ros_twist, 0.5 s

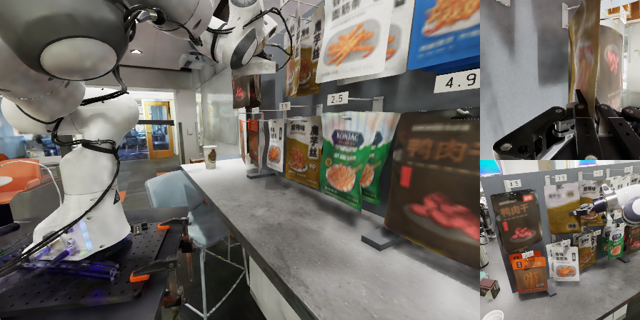R 505 296 499, 29 92 -25, -95 30 1, 7. Camera 316 -531 291, 13 97 -19, 99 -14 -3

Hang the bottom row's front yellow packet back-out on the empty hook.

twist: {linear: {x: 0.009, y: 0.002, z: -0.008}, angular: {x: 0.00, y: 0.00, z: 0.00}}
gripper: {position: 0.007}
